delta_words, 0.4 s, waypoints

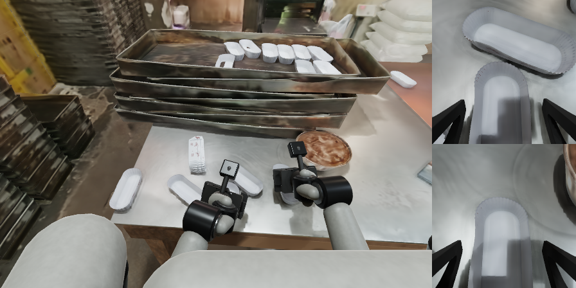R 226 562 413, -6 72 70, 100 -1 10, 80. L 32 563 344, 26 71 66, 93 0 -37, 76. Base. Camera 606, -1 71 71, 100 1 0

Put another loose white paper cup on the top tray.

R left 1 down 17 near 1 tipaway 0 open 2 L left 1 down 12 tipaway 0 open 1 B500500500
